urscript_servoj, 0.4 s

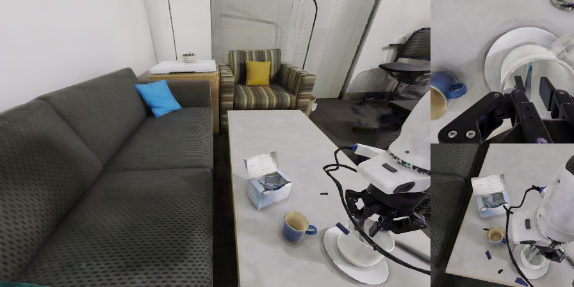R joints -4 64 3 -114 -60 177 -79, 458 71 103, 1 0 -100, -71 -71 0, 25. Camera 282 464 511, 83 -13 -55, -17 -99 -2
servoj([-0.0622, 1.1116, 0.0504, -1.9935, -1.0419, 3.0977, -1.3817])
rq_move(182)

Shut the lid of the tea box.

servoj([-0.1456, 0.8797, 0.1443, -2.1832, -1.0075, 3.0230, -1.4034])
rq_move(65)
